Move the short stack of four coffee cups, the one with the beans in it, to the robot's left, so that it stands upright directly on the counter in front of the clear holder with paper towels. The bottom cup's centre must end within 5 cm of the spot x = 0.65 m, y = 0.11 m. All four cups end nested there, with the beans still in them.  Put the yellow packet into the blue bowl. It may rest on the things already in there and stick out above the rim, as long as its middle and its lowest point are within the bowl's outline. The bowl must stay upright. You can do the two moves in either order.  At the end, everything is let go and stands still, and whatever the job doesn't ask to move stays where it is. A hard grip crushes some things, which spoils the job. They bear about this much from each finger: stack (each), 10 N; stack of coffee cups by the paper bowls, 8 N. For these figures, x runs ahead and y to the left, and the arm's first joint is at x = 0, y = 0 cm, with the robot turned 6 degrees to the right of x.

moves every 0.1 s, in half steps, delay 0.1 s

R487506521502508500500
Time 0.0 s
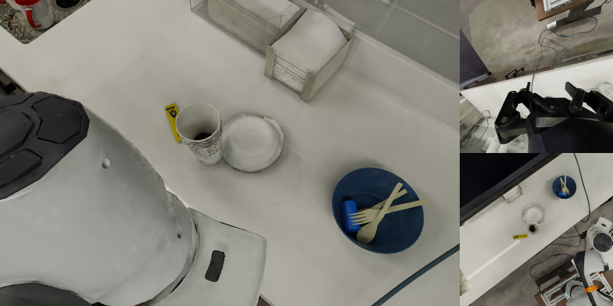C564 R499615258528595485452527583089e369537226

R474512543504516500500
R450520580506530502500
R430526607508540502500
R418528618510548505500
R414528620510552505500
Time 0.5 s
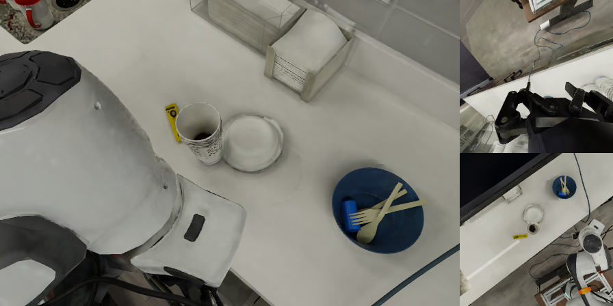C564 R493618269526595485463525590089e369537228

R416528614510554505500
R420526608510556507500
R424524606510556507500
R429520604510556507500
R432516607510556507500
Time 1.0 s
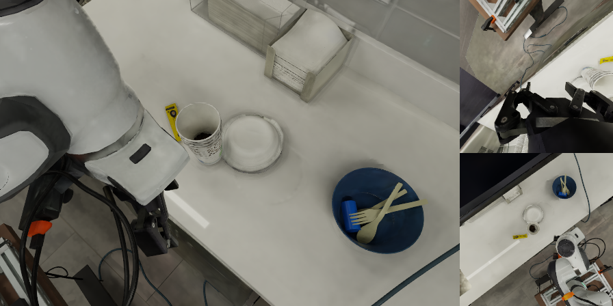C564 R479623290520597484494518598089e370536232

R434516607510556507500
R436516609512558509500
R438518609512558509500
R440520609510558508463
R440520609510556508463
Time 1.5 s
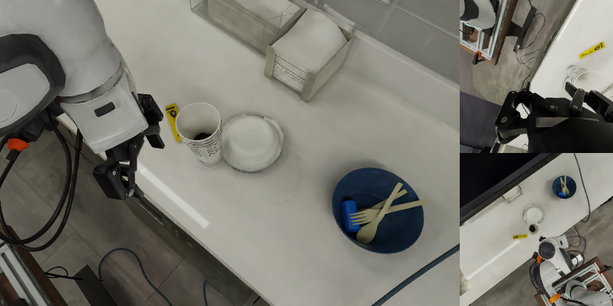C564 R467628310515598486527509596088e374535238

R442524613510556508465
R444526615510556508476
R450530620512556509486
R456534624512556509495
R465542628514558507500
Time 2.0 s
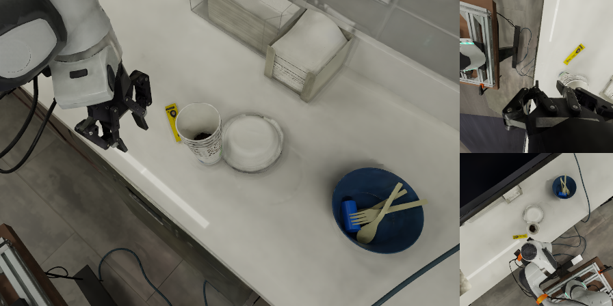C564 R457633329508599489557505582051e381534245

R471548631514558507500
R483562631514558509500
R493572632514556509500
R520588621512556507500
R542602612512556507500
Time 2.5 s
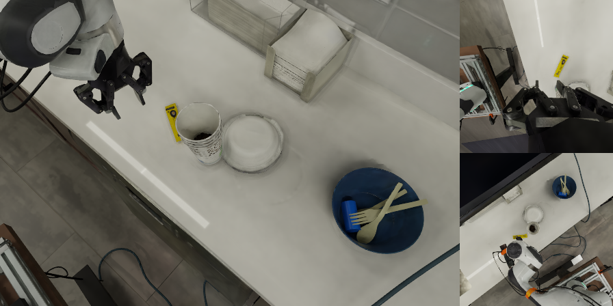C564 R451643351504600495581500559051e395534255

R562608589510548507500
R575610570508540506500
R574596546506528504500
R570582532504518504500
R555560521502510502500
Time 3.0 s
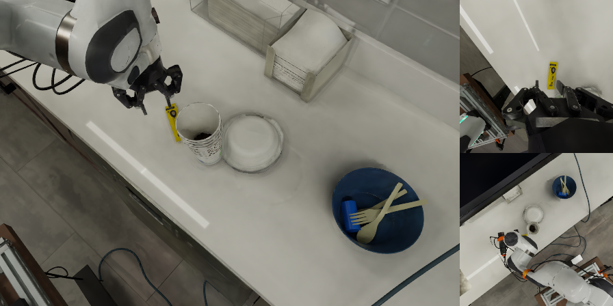C564 R460662362500600499593500537051e416540266

R541544514
R525524511
R515510511
R512500509
R510496508
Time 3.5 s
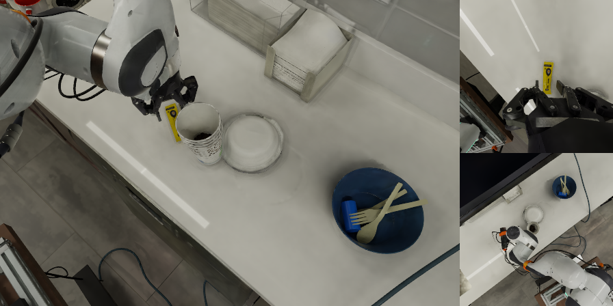C564 R465670364498600500594502535051e424544270

R510496507
R508498506
R506500504
R504500504
R502502502
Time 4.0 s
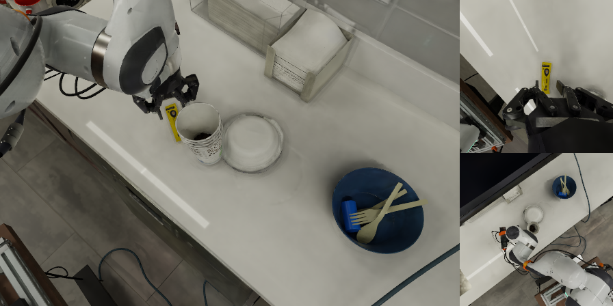C564 R466669364499600500594501534051e424544270

hold
hold
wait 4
R500506500
R500512498500496500500
R500512498
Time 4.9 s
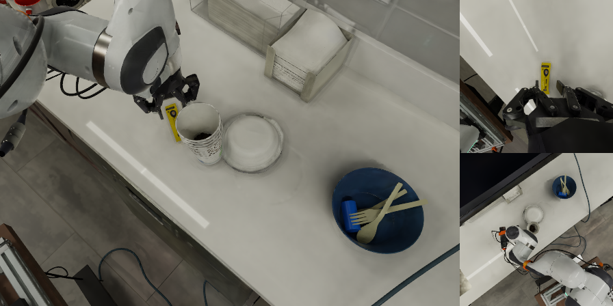C564 R466670365500600500594500534051e425544270

R500514498
R500516496
R500516496
R500518496
R500520496500496500500
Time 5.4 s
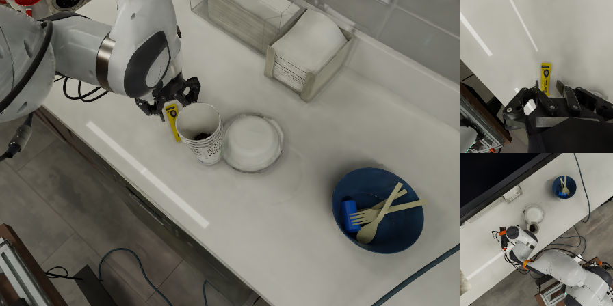C564 R466672365500600500594500535051e426545271

R500518496
R498518496
R498520496
R498518496
R498518496
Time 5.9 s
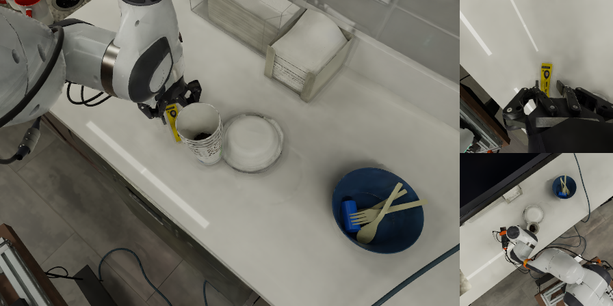C564 R467675365500600500593500536051e428546272

R498518496
R498516496
R496516496
R496516496
R496516496
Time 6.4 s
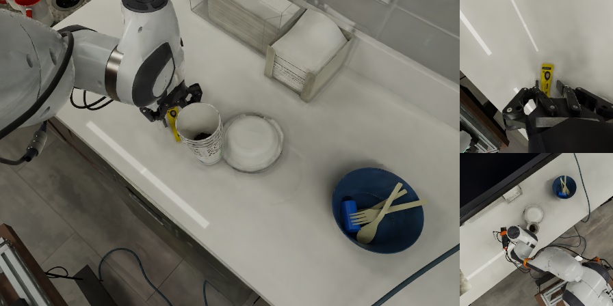C564 R467678365499600500593501536051e429547273

R496516494
R498516494
R498516494
R496520494
R500500500
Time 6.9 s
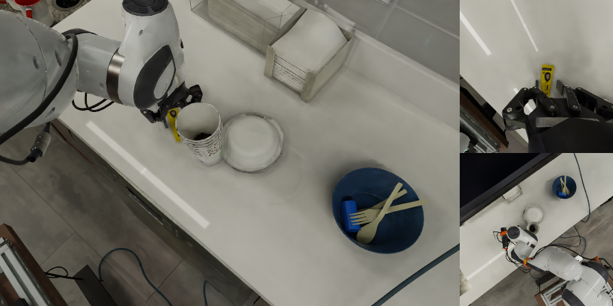C564 R467680365500600500593500536052e430548273

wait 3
R500500500500500500460
R498500500500500500460
R498502498500500500460
R498504494500500500462
R496500492498500502472
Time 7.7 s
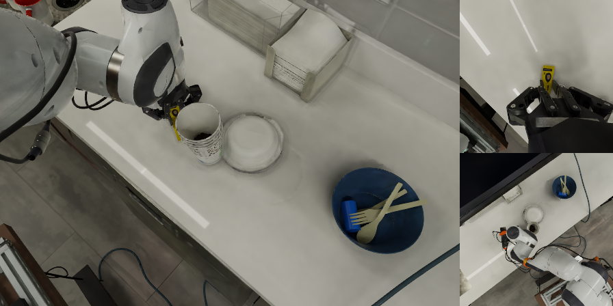C564 R467679366500600501593499537027e429548274

R496500492498500502475
R496500492498500502476
R496500492498500502477
R496500492498500502477
R496500492
R496500492
R496500492
R496500492
R496500492
R496500492
R496500492
R496500492
R496500492
R496500492
R496500492
R496500492
R496478498
R498454504
R512424535500492502490
R525396565500484500490
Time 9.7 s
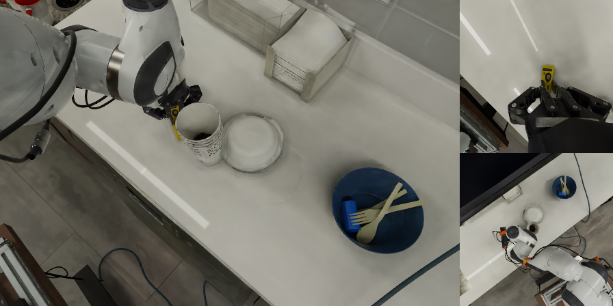C564 R468678366500600500593500536023e429548274

R554388583500468500490
R580394588500458502490
R609418564502448504490
R634442537502444506490
R646464501500442506490
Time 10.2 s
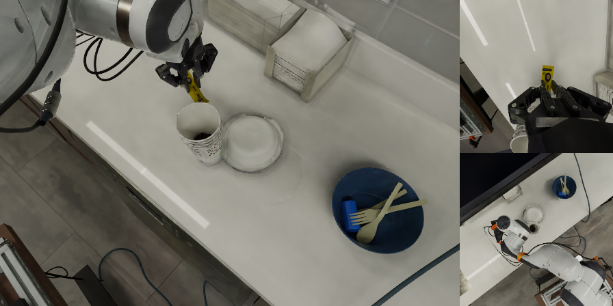C564 R480659377503600499584498554023e431550275

R651474476500440506490
R646478455500440504490
R637476445500438504490
R628476434500438502490
R622474428500438500490
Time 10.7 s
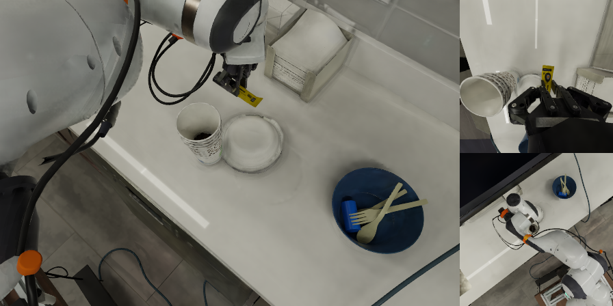C564 R506654369500600500560500580024e441555274

R616478422500438500490
R614480418500438500490
R613484412498438500490
R613486410498438500490
R613490404500438500490
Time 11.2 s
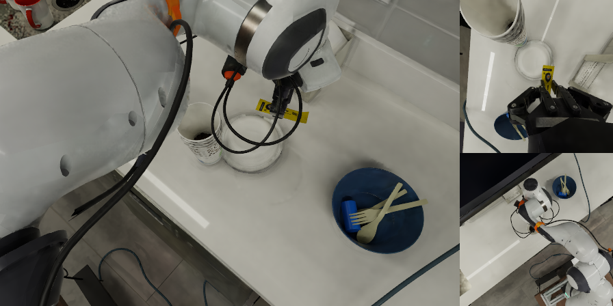C564 R527651353500600500528500596025e447558268

R615492400500438500490
R618496394500438500490
R618500390500438500490
R614508394500442500490
R609516395500446500490
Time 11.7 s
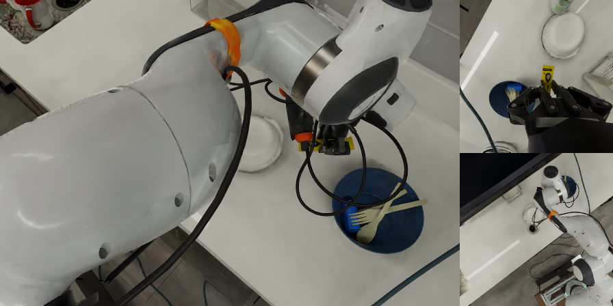C564 R548651332500600500492500600025e454562261

R595524411500458500490
R584530424498468498490
R561532449498480498490
R544534468498488498490
R529520485500492498490
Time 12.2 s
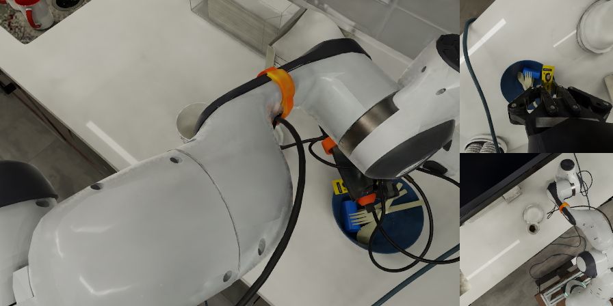C564 R562657316499600500472500596025e460569257

R522508493500494498490
R520496497500494496490
R518490497500494496490
R516490497498494496490
R514492497498496496490
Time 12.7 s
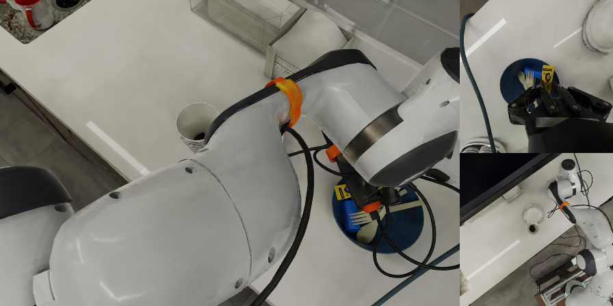C564 R563660316499600500471500596025e461571257

R512494497
R506498500
hold
hold
hold
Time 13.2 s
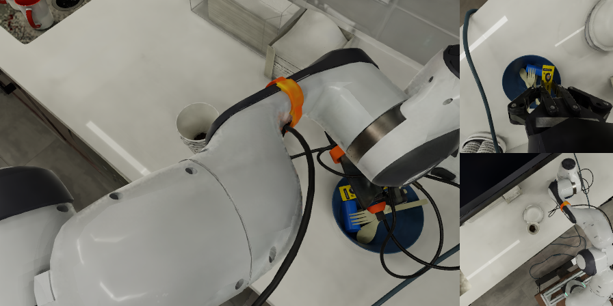C564 R565659315501600499469501595025e462572257

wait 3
R502510492
R507520486
R511530485
R517536485
R519538489
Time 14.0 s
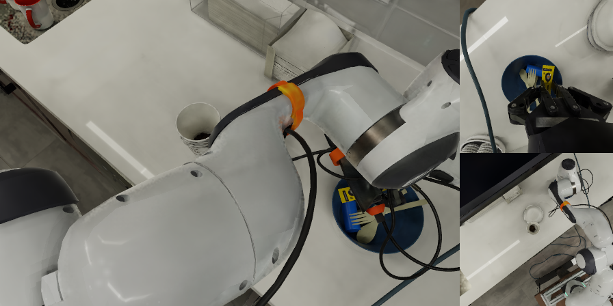C564 R565661314500600499469501595025e462573257

R518538493
R516526495
R516516499
R514506499
R514502499502498494490
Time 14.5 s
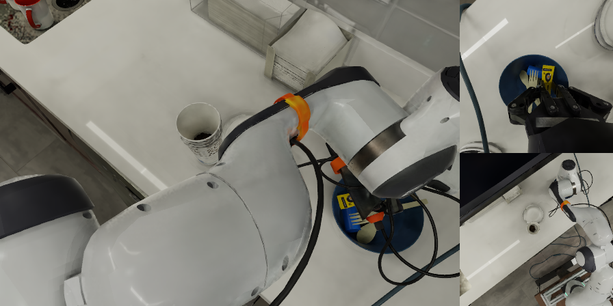C564 R566666313498600498469501595025e464576257

R512500499502498494514
R512500499502500494513
R508502498502500496513
R502502498500500498507
R498478500
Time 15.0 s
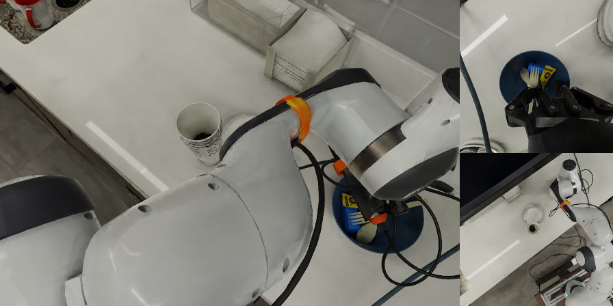C564 R568666313500600499469501595038e464576257

R496454500
R482430503504506506500
R466412502507514512500
R436420505515526525500
R414434506520534533500
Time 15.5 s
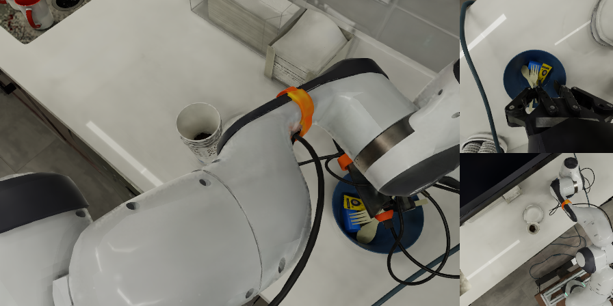C564 R568659314500600502471499596038e463574257

R400456505524540537500
R392474504524542539500
R388484504524544541500
R386486506522544541500
R386486506522544541500
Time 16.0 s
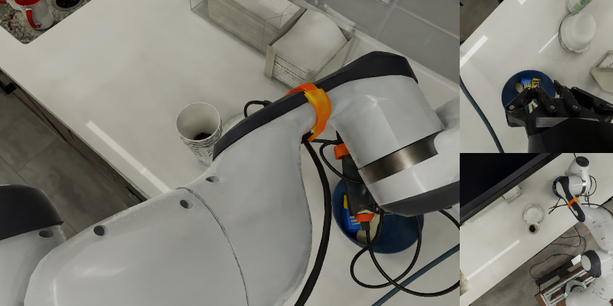C564 R556654315484597519494480598038e460568251

R387484508522544541500
R391484508524544539500
R397484511524544537500
R401486511522546537540
R401488511522546537540
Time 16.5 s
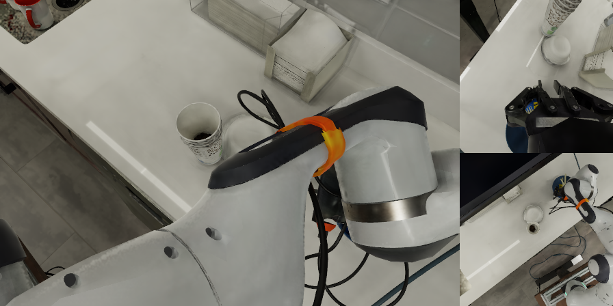C564 R541654317469587539524467591039e457562244

R403488511520546537540
R403488511520546537539
R405486511520544537530
R405486511520544537521
R407484511520544537511
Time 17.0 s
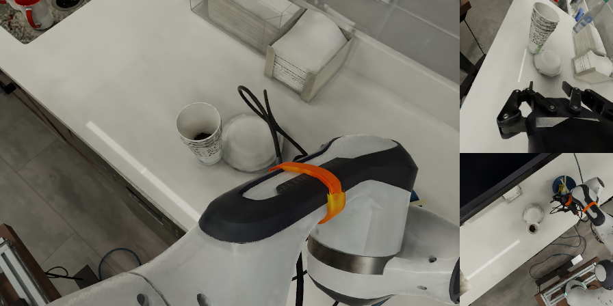C564 R528655318464571560553462576082e451556237

R407484511520546537500
R407484511520544535500
R407486509520544535500
R405486509520542533500
R406486507520542533500
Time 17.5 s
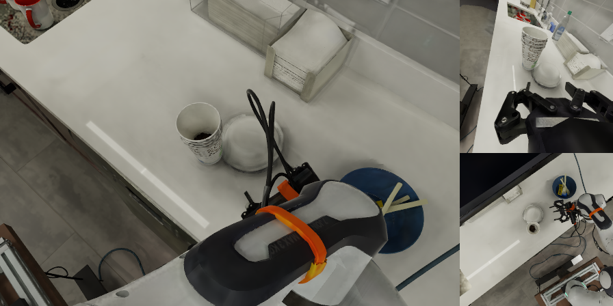C564 R515656320468552579578467553089e445551233

R406486505518542533500
R406486505518540531500
R410486503517538529500
R416486504515534525500
R430482504513526521500
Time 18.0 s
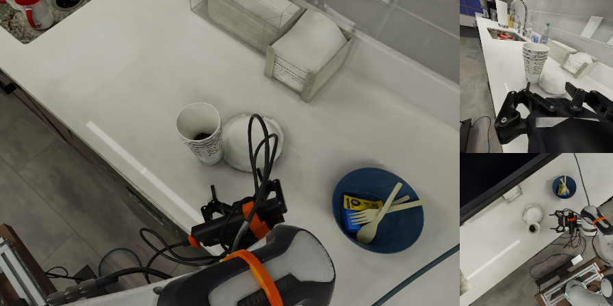C564 R501657321481535592594480527089e438546232

R440478505511520517500
R450474507511516515500
R458470508511514513500
R464468508509512510500
R474468509508508506500
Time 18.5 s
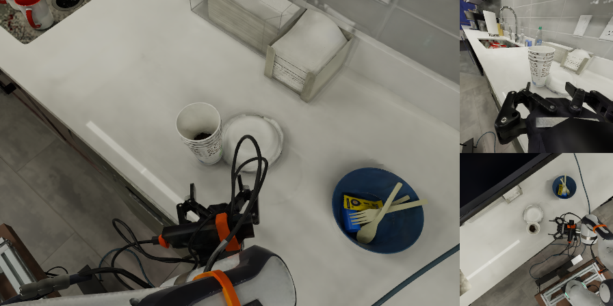C564 R492659321489529595598488515089e433543234

R475468511508506504500
R477468515508504504500
R475470517508504504500
R475470517508504504500
R479470515508504502500
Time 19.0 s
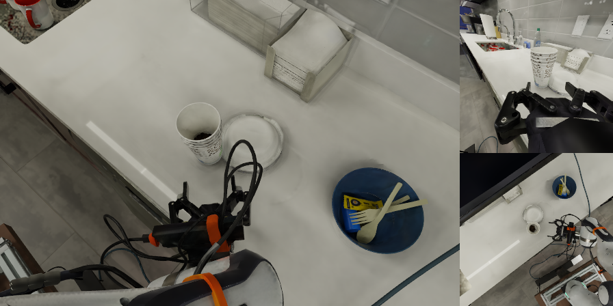C564 R489659321492528596599491511089e431542235

R483470511506502502500
R490468509506502502500
R492468510506502502500
R492468510506502502500
R491468512506502502500
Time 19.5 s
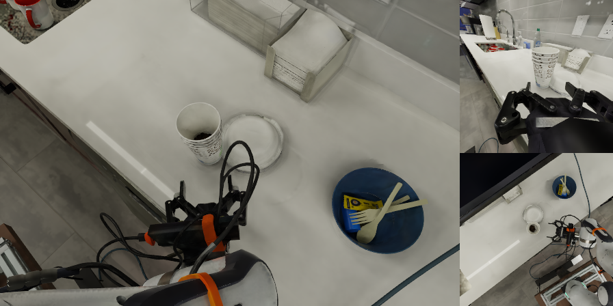C564 R488659322492527596599491510089e431541235

R492474508
R494482504
R498490502
R500496500
hold
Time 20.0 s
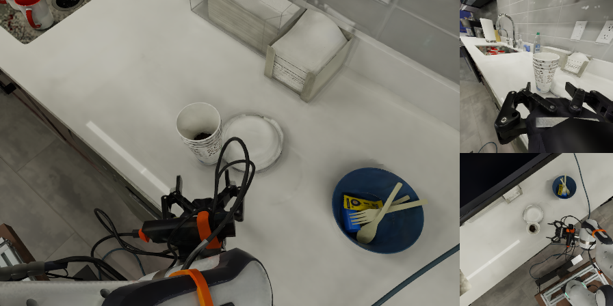C564 R486655323493525597599490510089e428540237

hold
hold
hold
hold
hold
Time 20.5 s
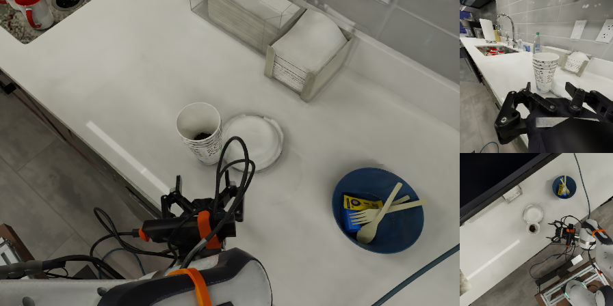C564 R486655323493525597599492509089e427540237

hold
hold
hold
hold
hold
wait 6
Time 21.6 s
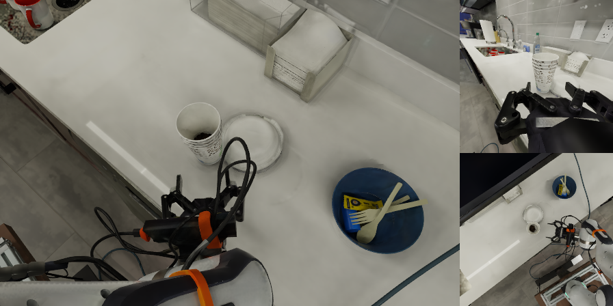C564 R487655323493524597599492509089e428540237

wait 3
R497504512
R497506526
R495512550496498498500
R496518570
R498524580494500496500
R498528582
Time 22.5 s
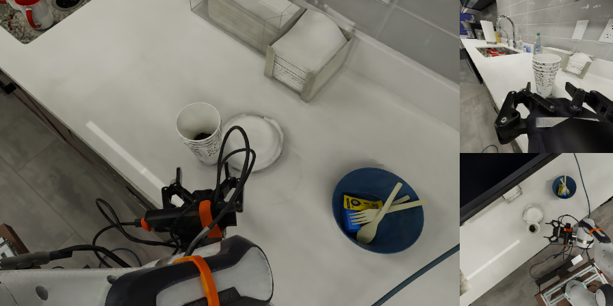C564 R486655329492524597599492510089e430541237

R501524560
R503524550
R506522542
R506522538
R502520538
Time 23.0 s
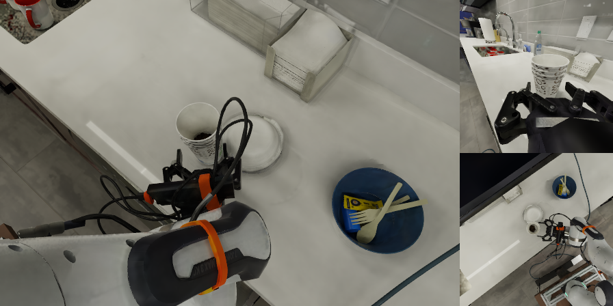C564 R485658339491525596599492511089e434543239

R500520536
R500518532
R501518528
R501518524
R499518524
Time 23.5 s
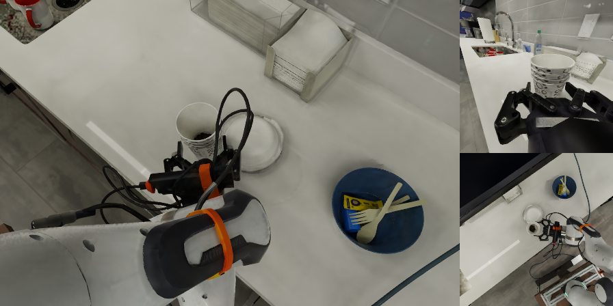C564 R485659344491525597599492511089e437545239

R497518524
R497516520
R499514514
R502512508
R502512506496504498500
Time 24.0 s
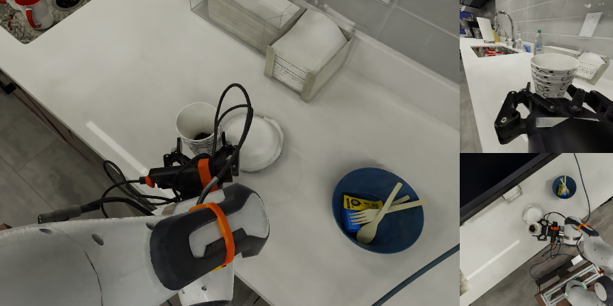C564 R484660346491524597599492511089e439546239

R502512506496504498500
R500512506496504498500
R498510506
R498506504
R498504502
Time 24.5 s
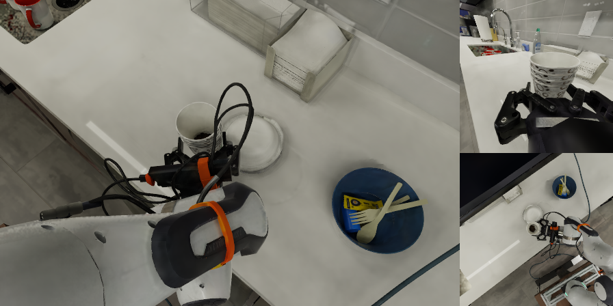C564 R485661347493526596599492509089e439546240

hold
hold
hold
R500500498500500500487
R500500498500500500487
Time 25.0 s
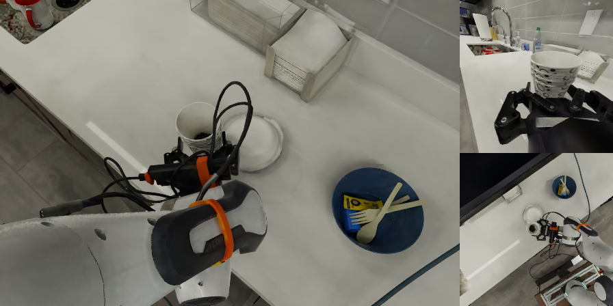C564 R484661348493526596599491509088e439546240

R500500498500500500490
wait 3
R494490494
R490482492500498500500
R487468489
R483452489
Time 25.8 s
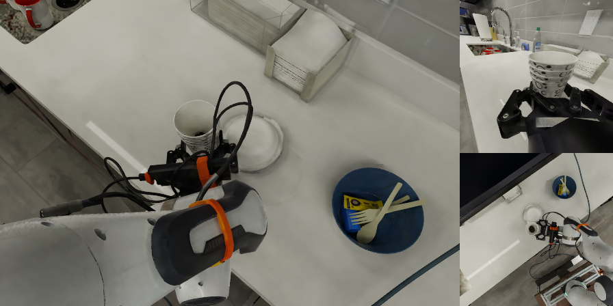C564 R484661347493526596599491509076e439546240

R483454489
R485460489
R486470491
R488476493
R488478493502500506500
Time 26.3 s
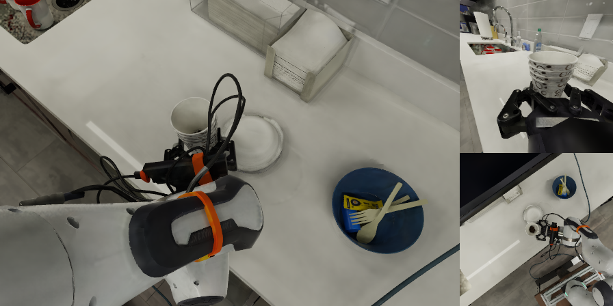C564 R484658347493527596599489510076e435543242

R490478493502500506500
R492482494
R494486496
R496492498
R498496500
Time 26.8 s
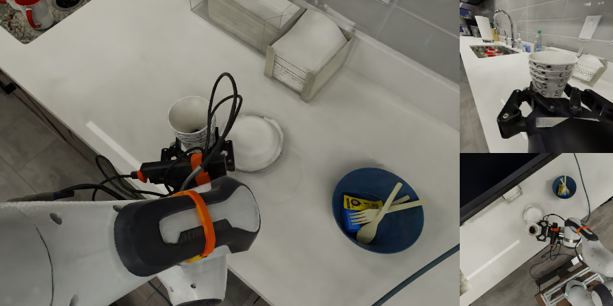C564 R482655346493526596599491510076e432542242

hold
hold
hold
R502502502
R502502502
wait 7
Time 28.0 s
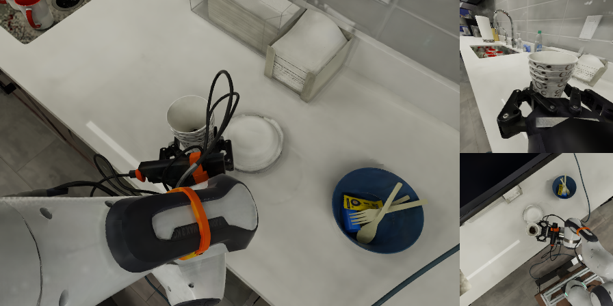C564 R482655346492527596599492510076e430541243

R504500502
R504500502
R506500500
R504500500
R504500500
